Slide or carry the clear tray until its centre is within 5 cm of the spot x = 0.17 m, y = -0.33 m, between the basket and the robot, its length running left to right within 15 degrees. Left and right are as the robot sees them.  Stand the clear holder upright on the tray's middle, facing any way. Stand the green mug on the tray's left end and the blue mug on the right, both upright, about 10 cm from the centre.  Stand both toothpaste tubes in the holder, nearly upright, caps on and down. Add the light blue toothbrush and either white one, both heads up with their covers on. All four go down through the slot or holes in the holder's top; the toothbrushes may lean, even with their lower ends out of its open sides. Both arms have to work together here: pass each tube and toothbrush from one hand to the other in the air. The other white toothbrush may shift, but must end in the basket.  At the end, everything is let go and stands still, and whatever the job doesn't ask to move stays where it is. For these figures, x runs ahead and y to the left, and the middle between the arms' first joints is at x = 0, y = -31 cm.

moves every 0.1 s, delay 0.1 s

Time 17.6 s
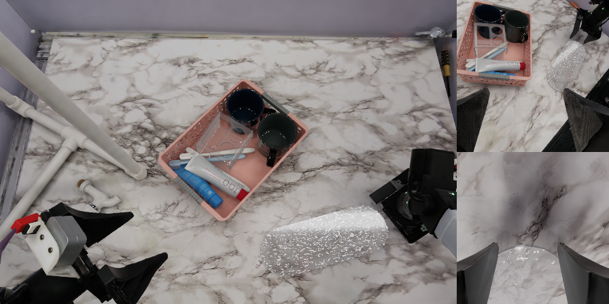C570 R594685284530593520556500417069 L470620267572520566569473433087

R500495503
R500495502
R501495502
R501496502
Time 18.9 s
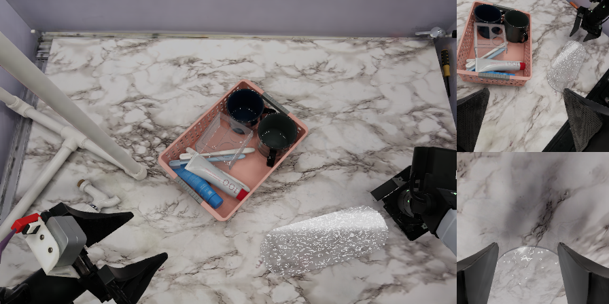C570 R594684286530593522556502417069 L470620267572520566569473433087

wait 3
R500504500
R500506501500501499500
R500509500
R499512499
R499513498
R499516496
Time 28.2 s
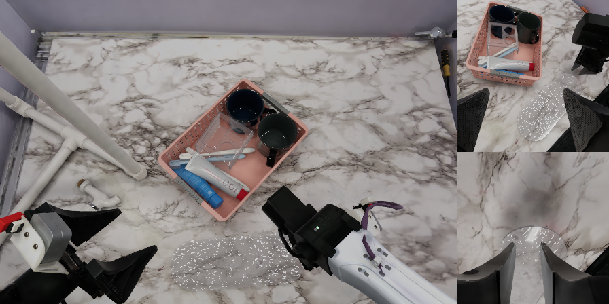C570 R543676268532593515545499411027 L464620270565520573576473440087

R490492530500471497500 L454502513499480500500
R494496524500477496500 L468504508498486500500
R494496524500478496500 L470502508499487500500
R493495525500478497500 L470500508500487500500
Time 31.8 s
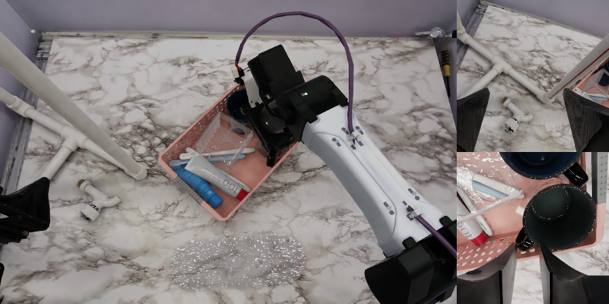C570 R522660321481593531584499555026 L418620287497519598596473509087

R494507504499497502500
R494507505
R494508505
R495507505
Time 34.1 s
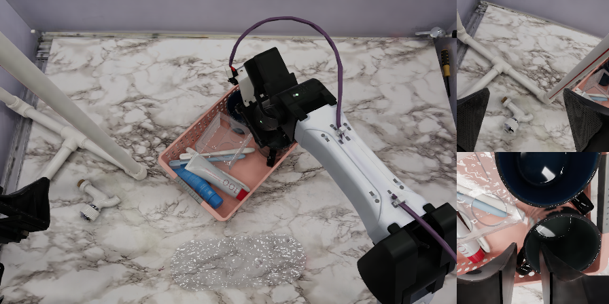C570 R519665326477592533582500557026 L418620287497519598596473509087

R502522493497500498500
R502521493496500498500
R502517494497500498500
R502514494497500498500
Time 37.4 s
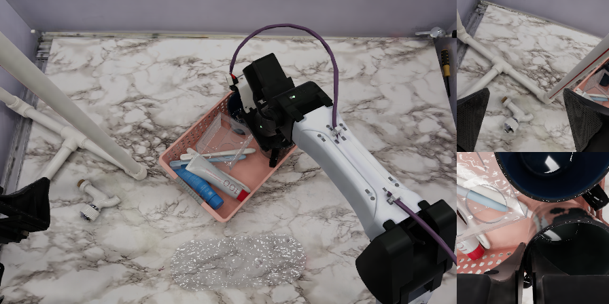C570 R520667322479594527582502557007 L418620287497519598596473509087

R502422485508500504494
R494425480509497505494
R486426473509495505494
R479436464508492505494
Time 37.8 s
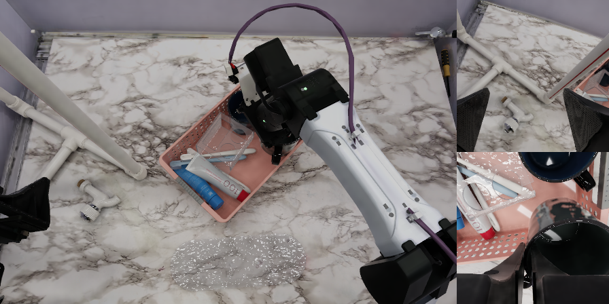C570 R519654319478593528581501559007 L418620287497519598596473509087

R475447459508491504494
R475456459507491504494
R477463460506491504494
R480470460504492503494
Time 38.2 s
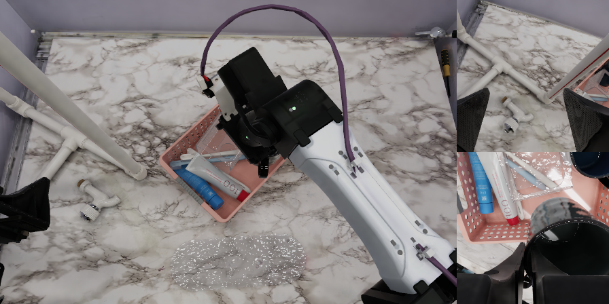C570 R509644308473592528573501568007 L418620287497519598596473509087

R481475459503492502494
R488476470503495502494
R487477469504495503494
R487476468504494503494
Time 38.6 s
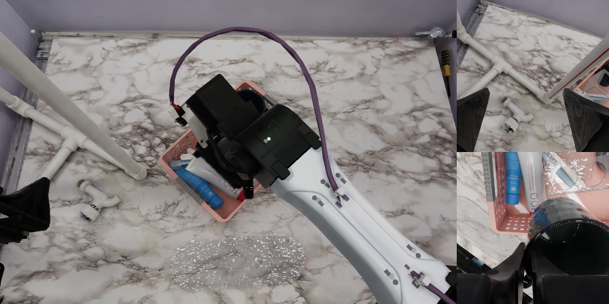C570 R501643296471593523565502576007 L418620287497519598596473509087

R484476462504493504494
R488474471505495504494
R487477468504494505494
R487479468504494505494
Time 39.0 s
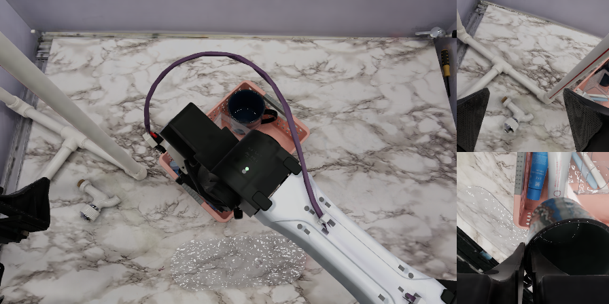C570 R495643286470593519558502582007 L418620287497519598596473509087

R485481463504493505494
R488480473504495505494
R485480470504494506494
R485481470504494507494
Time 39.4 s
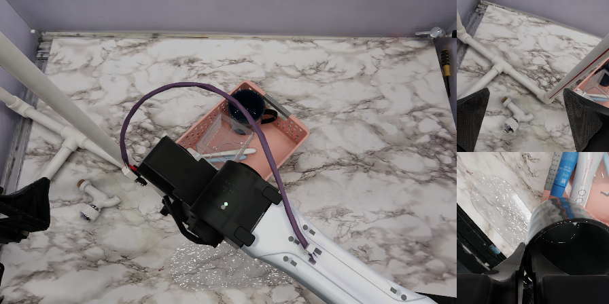C570 R490644276470594515550502587007 L418620287497519598596473509087

R484484465503493507494
R487483473504495507494
R483483470504494508494
R482484470504493508494
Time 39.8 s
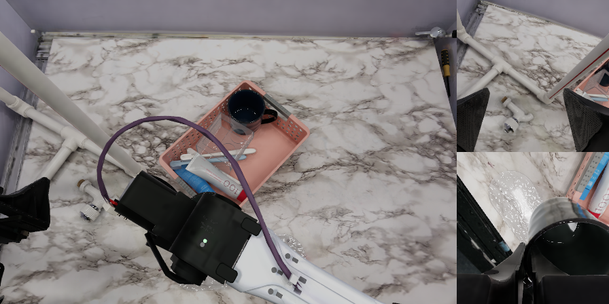C570 R485645265470595511542503591007 L418620287497519598596473509087

R480485465503492509494
R484484473503494508494
R483489474503495509494
R482495476503495510494
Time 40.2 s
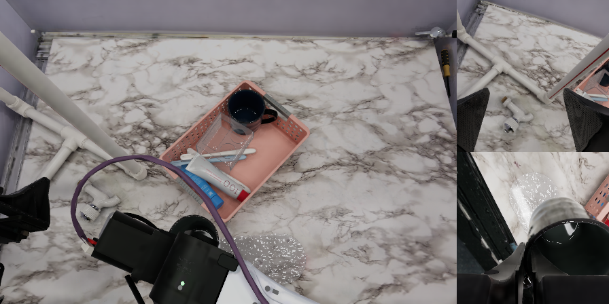C570 R480647255469595507532503595007 L418620287497519598596473509087

R483498479503496510494
R486506484503497509494
R487511488503498510494
R489512494503499510494
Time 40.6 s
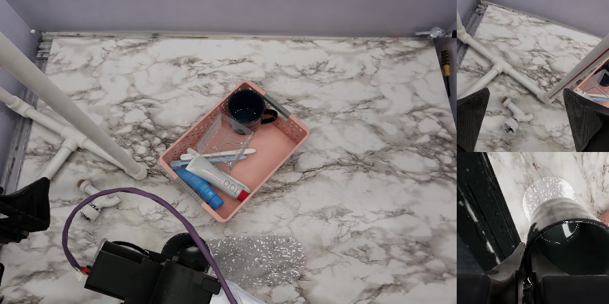C570 R477655248469595505526504596007 L418620287497519598596473509087

R491513499503501509494
R490507502503501510494
R489504502503501511494
R490501502503501510494
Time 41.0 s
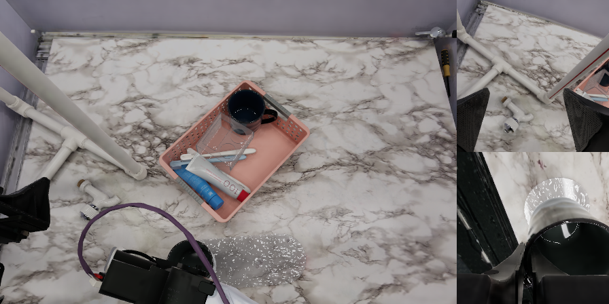C570 R478666246471595504525504597007 L418620287497519598596473509087

R490494502503501510494
R489491503503501510494
R490491503502501509494
R492494502502501507494
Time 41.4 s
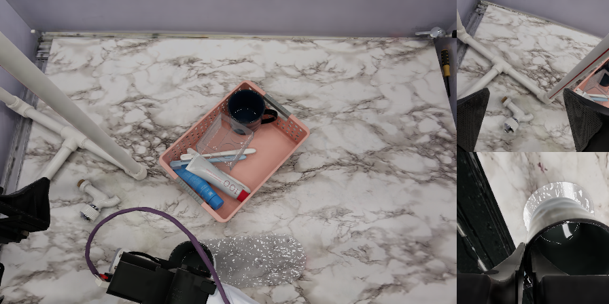C570 R478670246469595504525504597007 L418620287497519598596473509087

R494496502502501506494
R494499501502501506494
R495502501501501505494
R496504501501501504494
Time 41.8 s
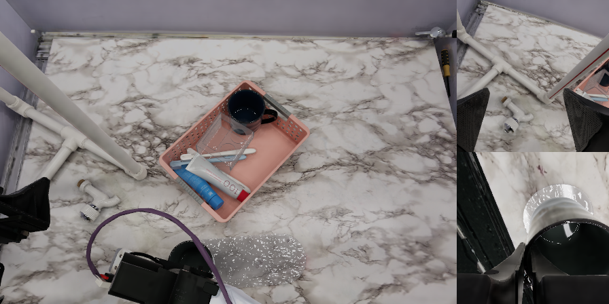C570 R478671246467594505525503597007 L418620287497519598596473509087

R495503501501501504494
R496503501501501503494
R496503501500501503494
R496503501
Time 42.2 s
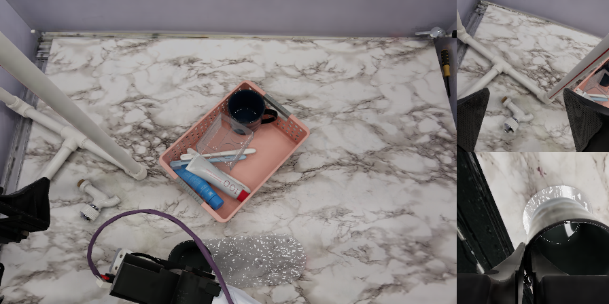C570 R478671246466594506525503597007 L418620287497519598596473509087

R497503501
R497503500
R497503500
R497503500
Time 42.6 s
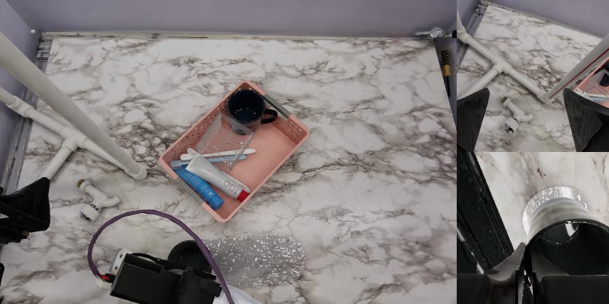C570 R477671247465594506525503597007 L418620287497520598596473509087

R498502500
R498502500
R499502500
R499502500
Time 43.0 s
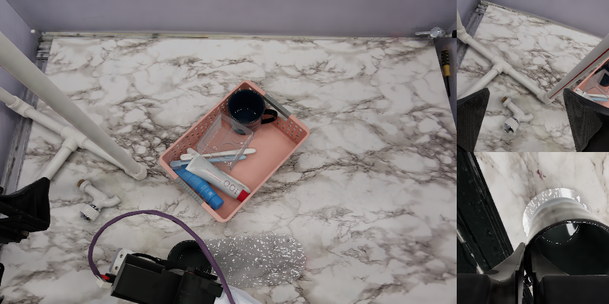C570 R477671247464593507526503597007 L418620287497520598596473509087

R499502500
R499502500
R499502500
R499502500
R499502500
R499502500
R499502500
R501503499500500499519
R503503499500500498519
R506491498499501497517
R508477498499501496500
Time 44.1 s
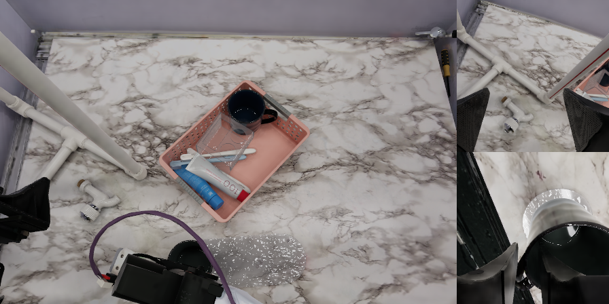C570 R477672247464593507526503597024 L418620287497520598596473509087

R506464500500505497500
R502452503501508500500
R501456508502516502500
R504465512503521503500
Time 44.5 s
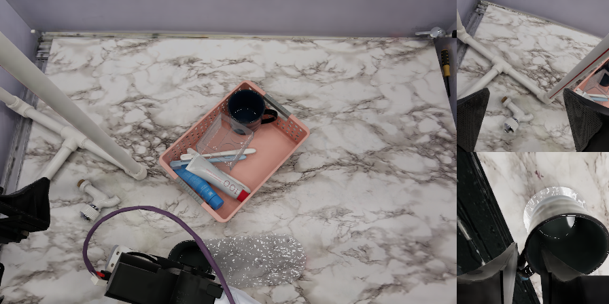C570 R476665247464593508530503595025 L418620287497520598596473509087

R509474514503526503500
R511475517504529504500
R512476518504530505500
R513478519505530504500
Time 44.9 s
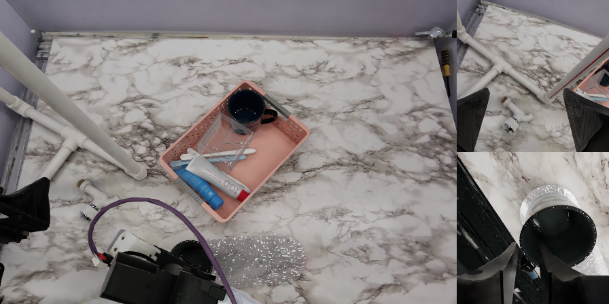C570 R476662250465592518549502587025 L418620287497520598596473509087

R514482520505530504500
R514484521505531503500
R515484522505531504500
R515483523505531504500
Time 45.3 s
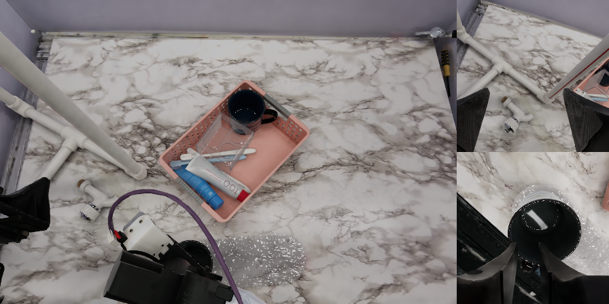C570 R478660254469590530570500572025 L418620287497520598596473509087

R518483526505531504500
R519483529505531504500
R522484533506530503500
R525484536506530503500
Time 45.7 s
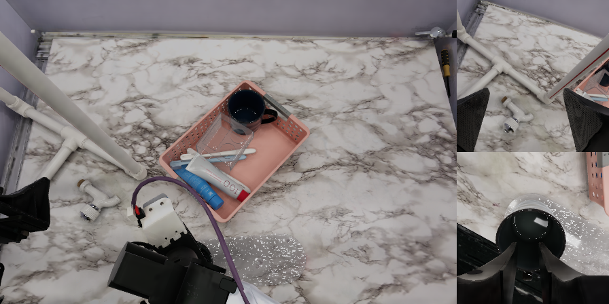C570 R480660260475588540586502551025 L418620287497520598596473509087

R527486539506530502500
R529487542505530502500
R531488545505529501500
R531489547505527500500
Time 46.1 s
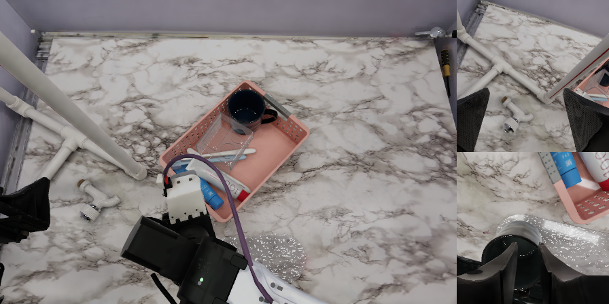C570 R485659271483585549597504526025 L418620287497520598596473509087

R525489536504521499500
R523490536504519499500
R521492537504519499500
R521495538504518499500
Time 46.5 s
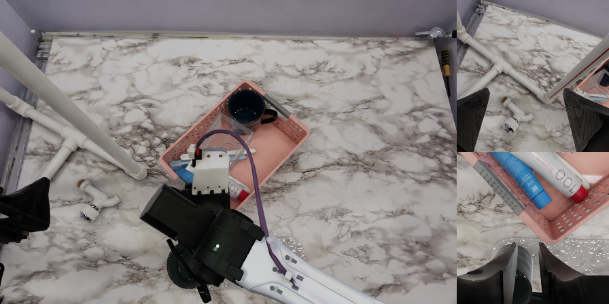C570 R491658282492584554600506505025 L418620287497520598596473509087

R525496543504519498500
R525496544503519498500
R523494545504519499500
R525494546504520499500
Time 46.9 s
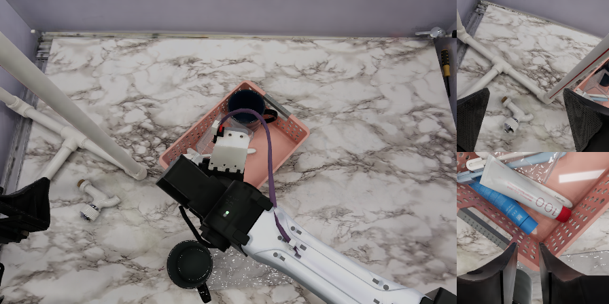C570 R497659294500583556599508488025 L418620287497520598596473509087

R528495544503520498500
R527495543503519498500
R528496544502519497500
R529497543502519497500
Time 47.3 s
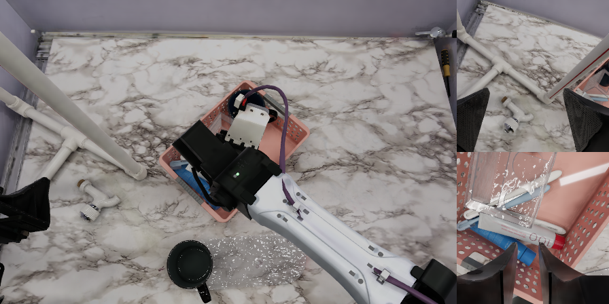C570 R503660308508581557595511471025 L418620287497520598596473509087

R529497541502519497500
R530497540502519497500
R529496540501519497500
R528495539501518497500
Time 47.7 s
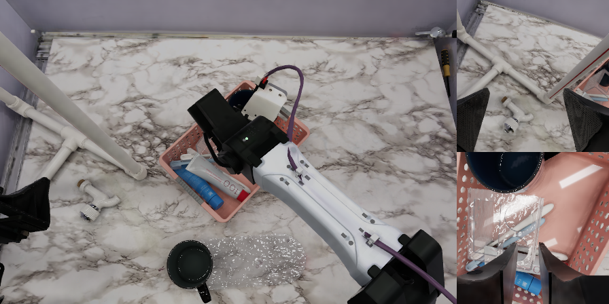C570 R509661321517581557588514455025 L418620287497520598596473509087

R524496527500514496500
R523497519500512495500
R521497514499510495500
R519495515500510496500
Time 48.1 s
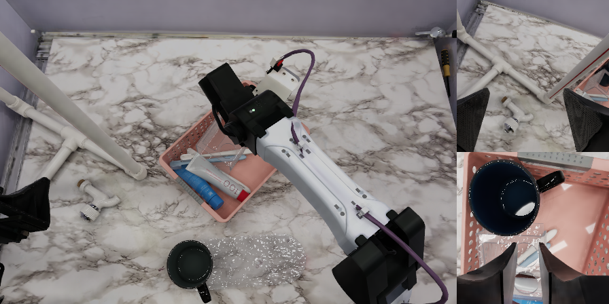C570 R513662331523580556581516444025 L418620287497520598596473509087

R520495515500510496500
R522496512500509495500
R520496509499508495500
R518496507499507495500
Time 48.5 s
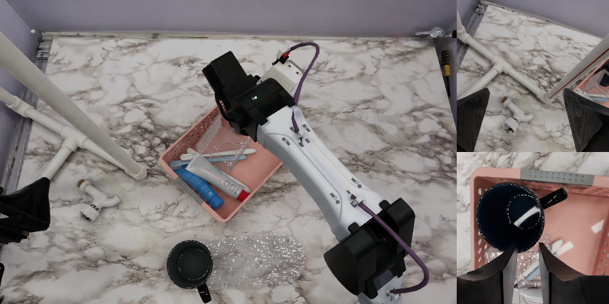C570 R515662337525580555577518439025 L418620287497520598596473509087

R516496507499506495500
R517496506499506495500
R518497505499506494500
R517497502499505494500
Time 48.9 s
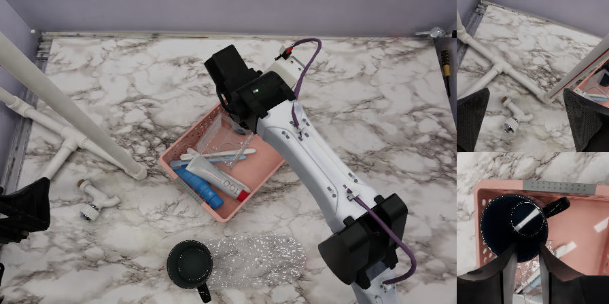C570 R516662340527579555575519436025 L418620287497520598596473509087

R517497500499504494500
R515496498499503494500
R514495498499503495500
R514495498499503495500
R514495498499503495500
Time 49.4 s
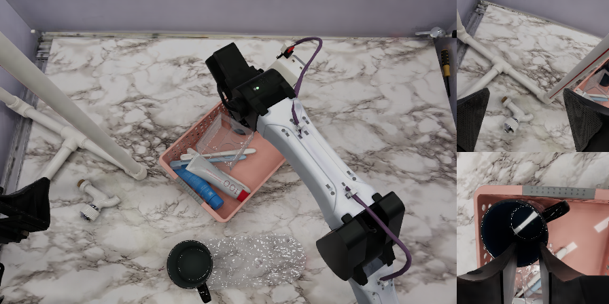C570 R517662340528579554574518435025 L418620287497520598596473509087

R513496498499503495500
R510498498499502496500
R506500498499501497500
R502502498
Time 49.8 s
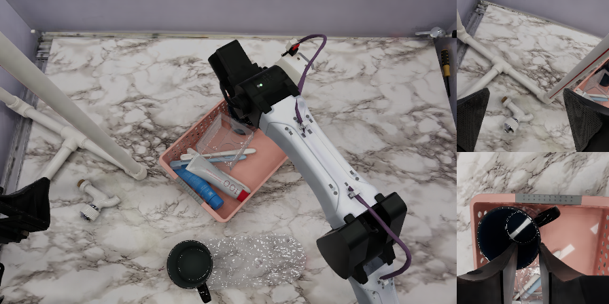C570 R520660340532578553573515433025 L418620287497520598596473509087

R500502499
hold
R498499501
R498499500
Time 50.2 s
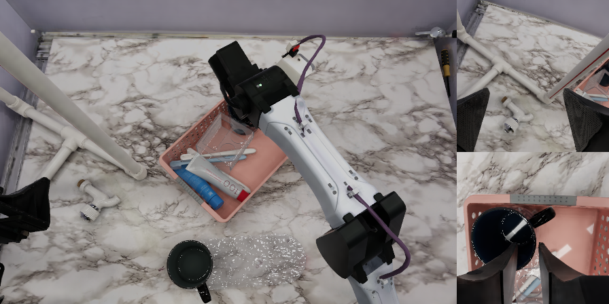C570 R521661340534578552573513433025 L418620287497520598596473509087

R498499500
R498499501
R498499501
R498499501
R498499501
R498499500
R501505505503500498500
R503510509505501495500
R504517508505501494500
R504519504503501494500
R503519501501500496500
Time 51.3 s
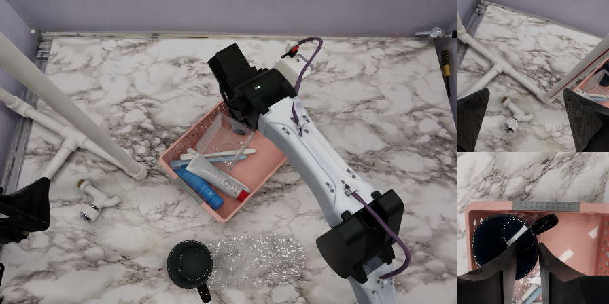C570 R522663342536576554572514432025 L418620287497520598596473509087

R502511501
R502510500
R501509499
R502509497500499498500
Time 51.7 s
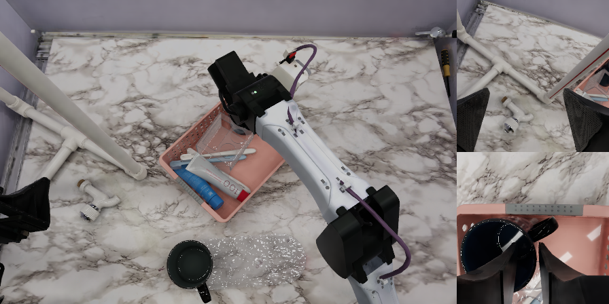C570 R522668342538575554572512432025 L418620287497520598596473509087

R501506498
R502506498
R502503498
R502501497
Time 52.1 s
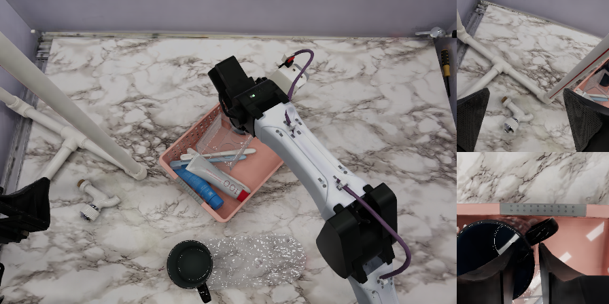C570 R522671342538575554572512432025 L418620287497520598596473509087

R501497498
R501495498
R502495498
R502496497
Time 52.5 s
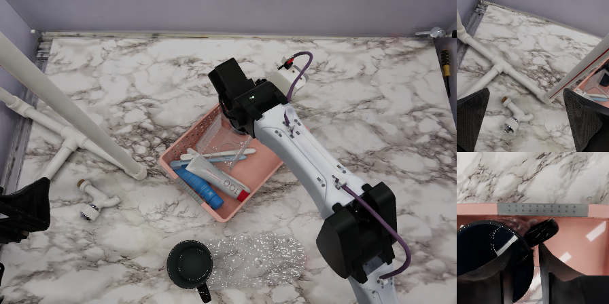C570 R522672342538575554572512432025 L418620287497520598596473509087

R502495497
R502493498
R501489500
R500488501
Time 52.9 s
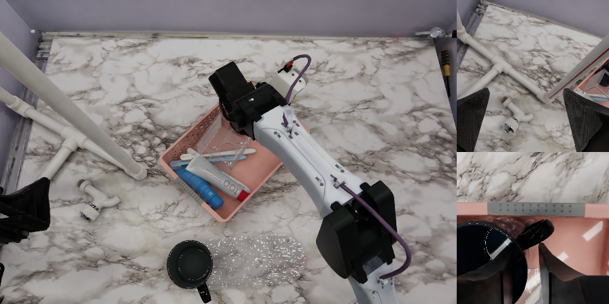C570 R523674341540575553573509432025 L418620287497520598596473509087

R499489501
R500495501
hold
R500504500
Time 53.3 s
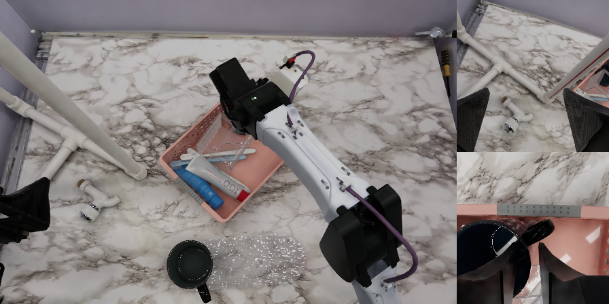C570 R523670341539574555573512432025 L418620287497520598596473509087

R499504500
R499504500
R499504500
R500504500
R500504500
R500504500
R499503500
R499503499
R500503499499500500475
R501503499499500500475
R502503498499500500486
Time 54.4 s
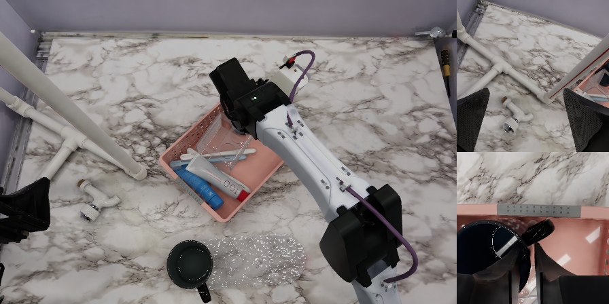C570 R523670341539574555573511433011 L418620287497520598596473509087

R502502498500501500494
R503499496500500500494
R504498494499500500493
R506486491
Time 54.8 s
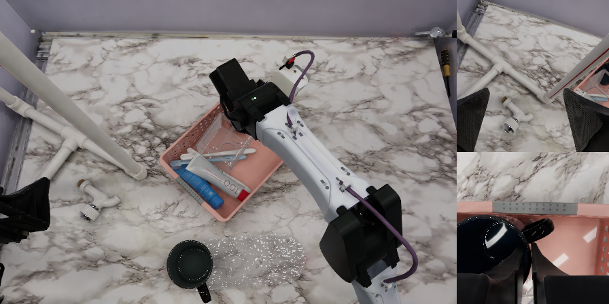C570 R523671341539574554573511433008 L418620287497520598596473509087

R507475488499501499493
R507456484500500500493
R508437482502500500493
R505418487506499503493
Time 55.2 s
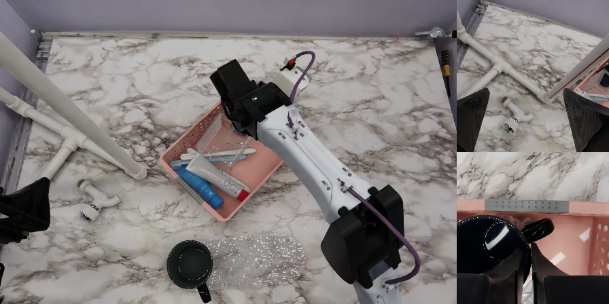C570 R525670338541575552574506433008 L418620287497520598596473509087

R501422493509499505493
R497412496513498507493
R494417496513493507493
R491420495514487507493
